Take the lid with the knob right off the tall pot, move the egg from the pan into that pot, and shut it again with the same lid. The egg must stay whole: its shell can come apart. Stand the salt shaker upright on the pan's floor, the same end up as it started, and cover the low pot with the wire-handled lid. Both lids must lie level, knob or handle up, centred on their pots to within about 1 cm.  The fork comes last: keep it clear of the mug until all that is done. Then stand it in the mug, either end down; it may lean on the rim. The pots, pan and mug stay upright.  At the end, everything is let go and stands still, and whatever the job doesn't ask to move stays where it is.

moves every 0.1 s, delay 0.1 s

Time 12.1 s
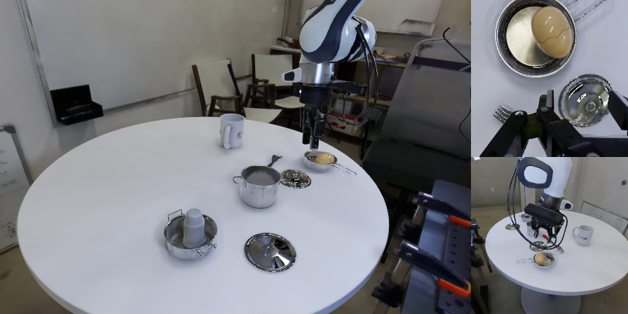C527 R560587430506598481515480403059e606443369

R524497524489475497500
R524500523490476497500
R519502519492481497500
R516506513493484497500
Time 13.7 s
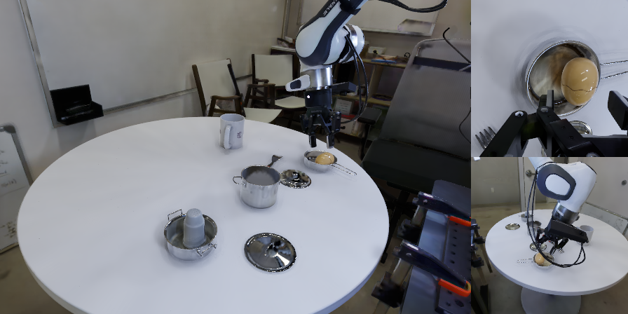C527 R571593438518594470552465422059e607454379

R505497501500498497500
R504497500
R502497500
hold
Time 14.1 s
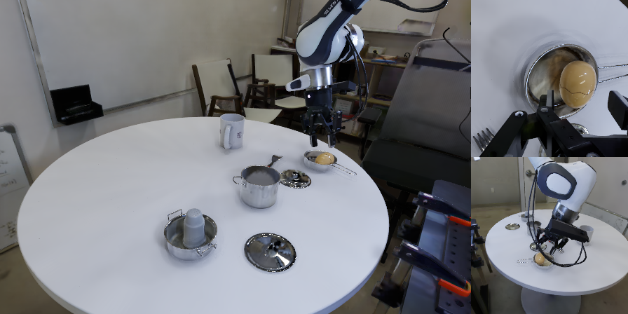C527 R572592438520593470553464424059e607454380

hold
hold
hold
hold
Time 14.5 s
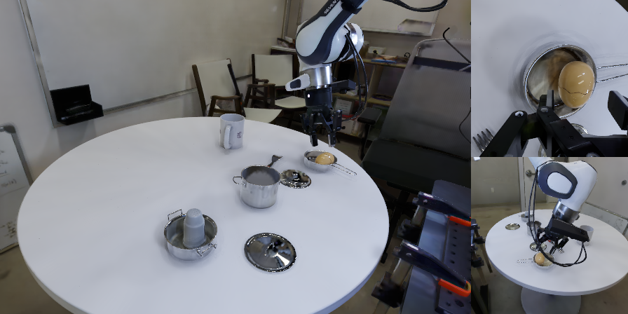C527 R572592438521593470552463423059e607454380

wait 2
R500504499
R501508499500498500500
R502514496
R503518495
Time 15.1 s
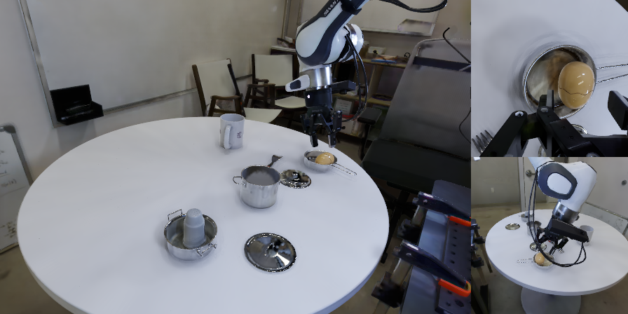C527 R573593438521593469552463423059e607454380

R501516496500498501500
R501516497
R502515497
R502513498502498501500
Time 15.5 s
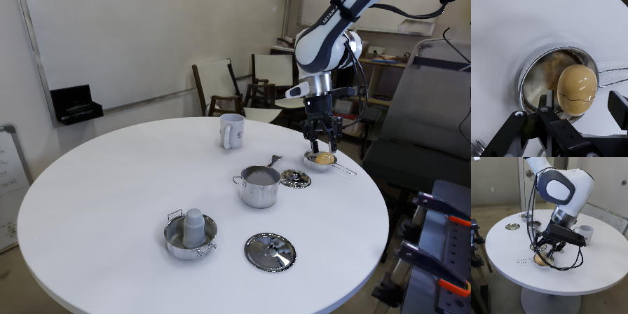C527 R574597436522592468553461424059e606456381

R502513498502498501500
R503512497
R503511497
R503510497
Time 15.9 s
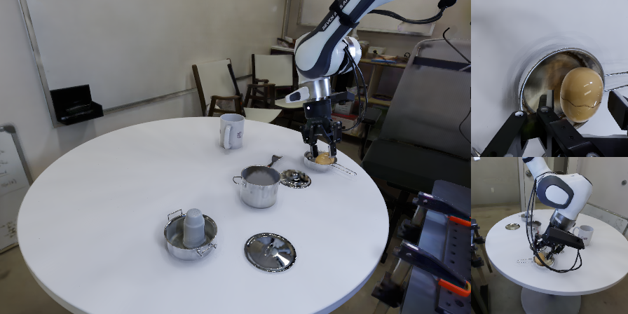C527 R574600436522592468554461425059e606458382

R504508496
R504507497
R504506497
R504504498
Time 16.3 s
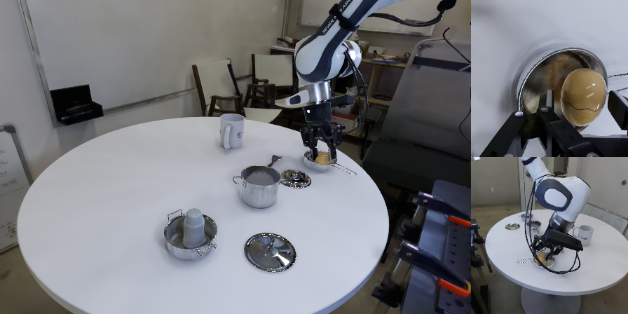C527 R574602435522592468554461425059e606458383

R504503499
R503502500
R503502500
R503502500
R504502499
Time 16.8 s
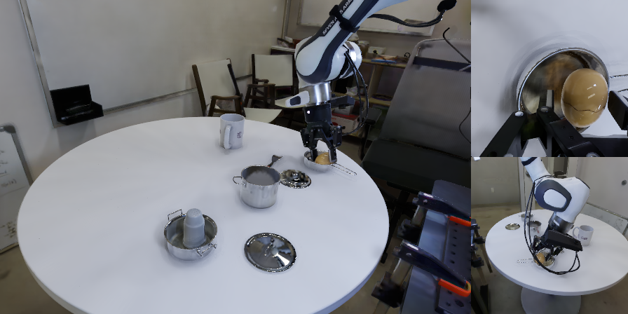C527 R574603435522593469554462425059e606458383

R503500499
R502498499
R501496499
R500496499
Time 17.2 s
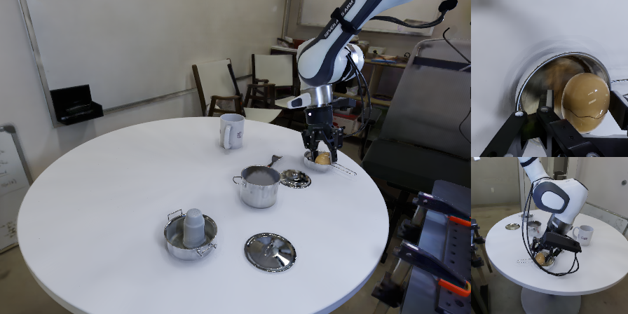C527 R575603435521593470554463424059e606458383

R500496499
R500498500
hold
hold
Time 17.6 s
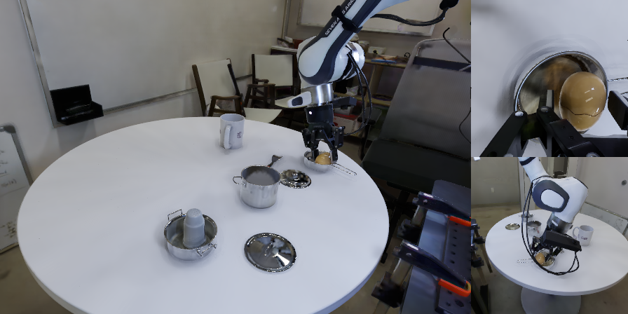C527 R575602435522593470554463424059e606457382

hold
hold
hold
R500500500500500500460
R500500500500500500460
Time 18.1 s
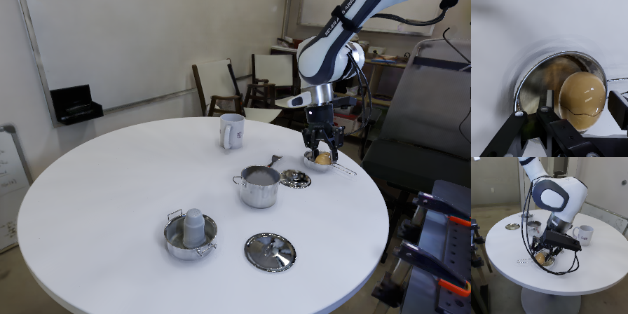C527 R575602434522593470554463424055e606457382

R499500500500500500460
R499500500500500500460
R499498501500500500460
R498496501500500500460
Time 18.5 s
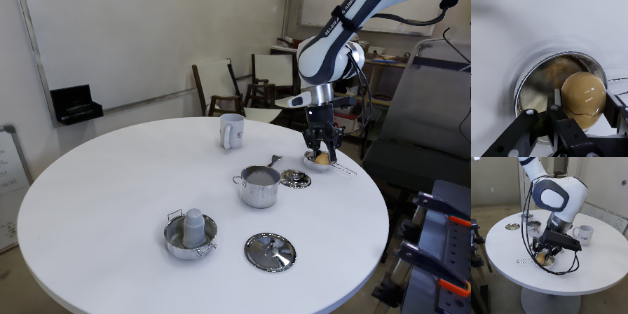C527 R575602434522593471554463424045e606457382

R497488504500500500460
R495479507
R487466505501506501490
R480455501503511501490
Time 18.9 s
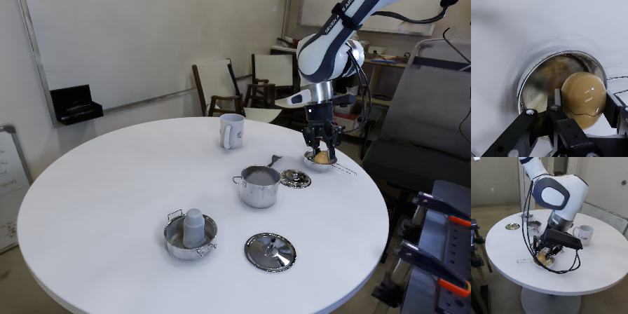C527 R574599436522594472555465424045e606455380

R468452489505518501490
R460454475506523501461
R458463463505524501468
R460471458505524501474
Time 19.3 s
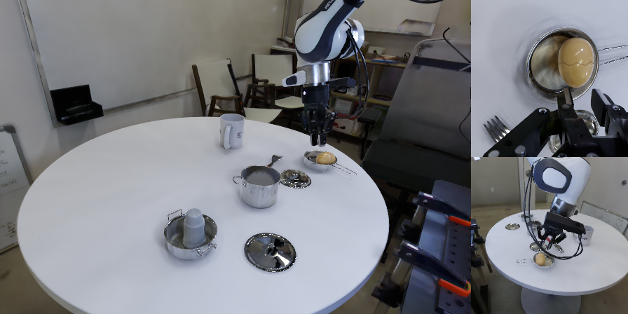C527 R564587434517595475541471414020e606449375

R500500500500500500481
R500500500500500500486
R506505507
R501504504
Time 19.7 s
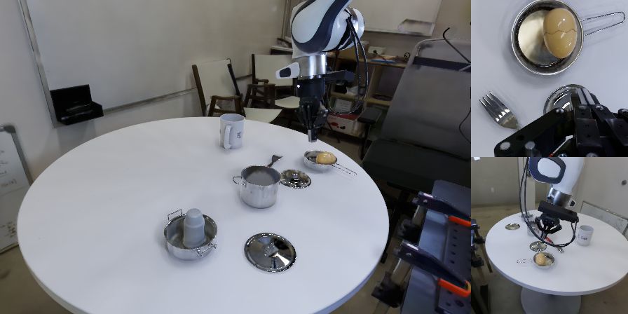C527 R562584430516596477538472412000e605445370

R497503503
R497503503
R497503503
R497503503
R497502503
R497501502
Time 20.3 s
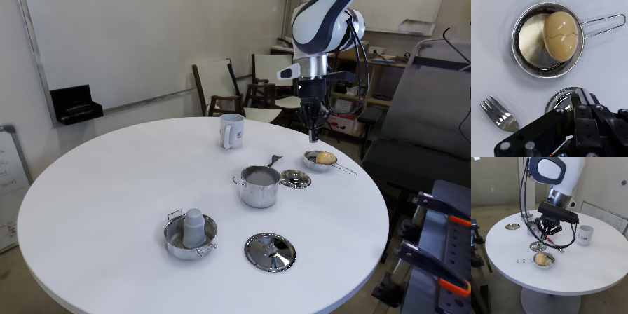C527 R562584431516596476538472412000e605445371

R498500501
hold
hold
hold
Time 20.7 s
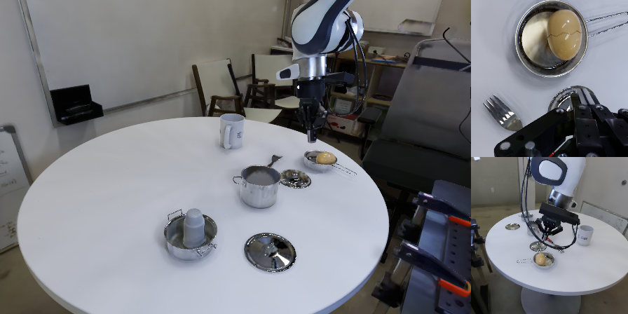C527 R561585431515596476537472411000e605446372

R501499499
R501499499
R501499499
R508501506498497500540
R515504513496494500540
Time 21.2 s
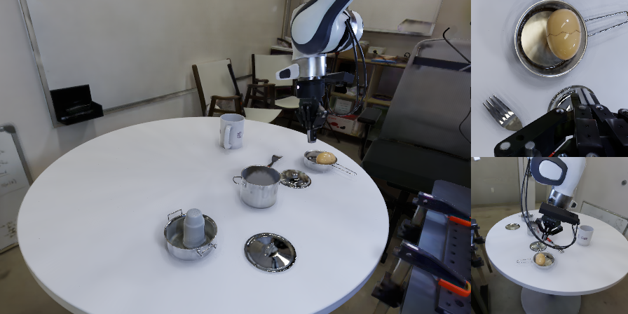C527 R561585431515596476537472411004e606446372

R521508520495491500540
R524512523494490500540
R522514523494490500536
R515512517496492501528
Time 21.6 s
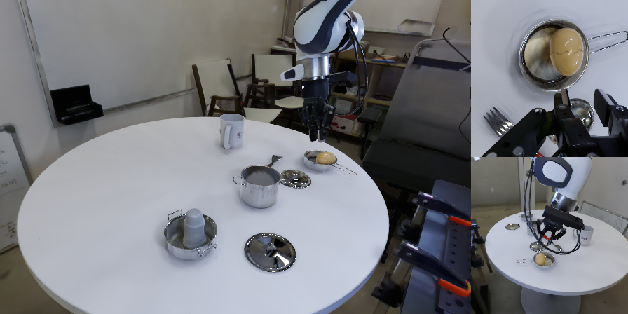C527 R568586436517594472542467415041e607449375

R511512514497492501518
R509511510497492500509
R509510508497493500500
R508510507497493500500
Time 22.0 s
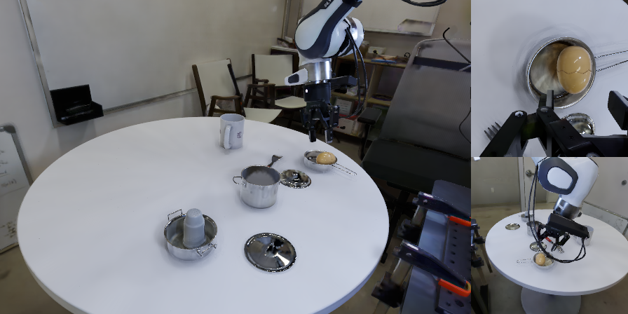C527 R570589439518593469546464419059e608453379

R508509507498494500500
R508509506499495500500
R507510504499495500500
R506510502499496500500
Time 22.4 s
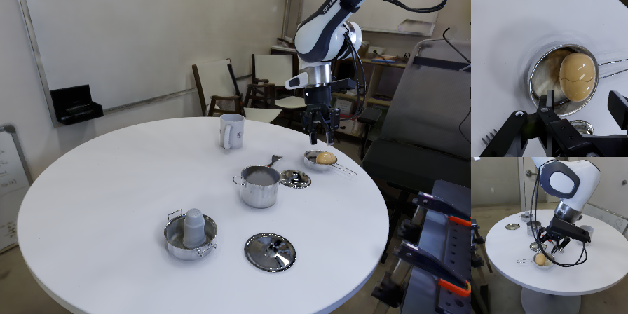C527 R572591440519593468548463420059e607455381

R505507502500496500500
R504505503500496500500
R503503504500497501500
R503502504501497501500
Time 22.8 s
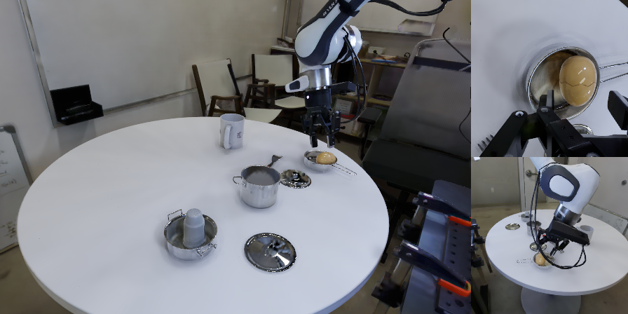C527 R572593439520593468548462421059e607455381

R503502504501497501500
R502502503501497501500
R502502503
R501502503
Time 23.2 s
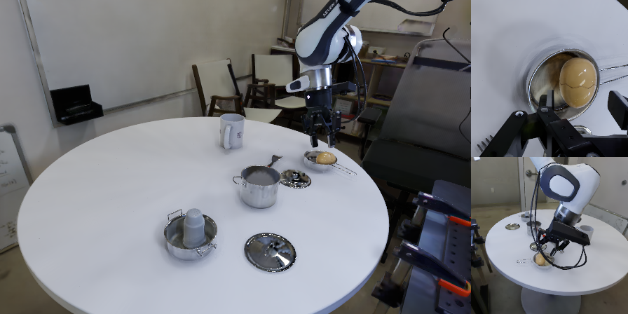C527 R573593440520593468550462422059e608456381

R500502502
hold
hold
hold
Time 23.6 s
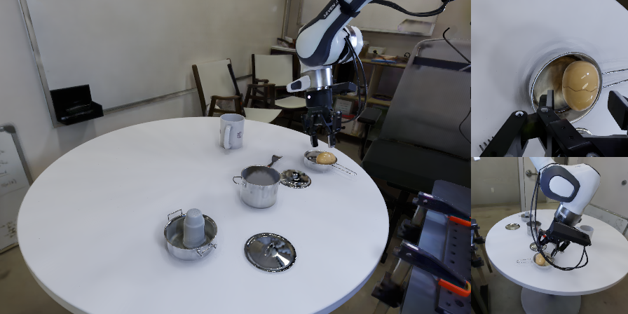C527 R573593440519593469551463422059e607456381

hold
hold
hold
hold
